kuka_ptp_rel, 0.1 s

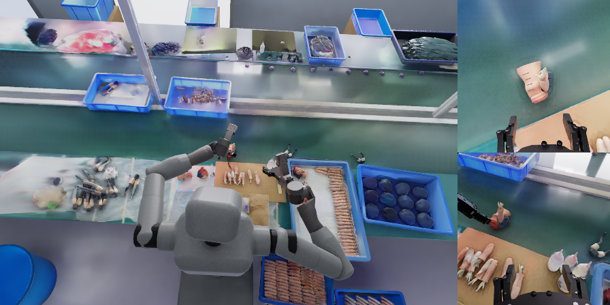R joints -27 59 14 -131 60 40 -7, 423 -259 159, 76 31 -57, 37 -93 0, 69. L joints -70 9 82 -70 -121 45 60, 545 -28 61, 40 -14 -91, -35 -94 -1, 69. Camera -167 -36 1328, 49 0 -87, 5 -100 2

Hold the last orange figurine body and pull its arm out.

R: PTP_REL {A1 -0.01, A2 -0.01, A3 0.01, A4 0.00, A5 0.05, A6 0.06, A7 0.00}
R: GRIP(70.2)
L: PTP_REL {A1 -0.87, A2 -4.00, A3 0.45, A4 8.20, A5 -0.57, A6 3.94, A7 -2.23}
L: GRIP(69.5)
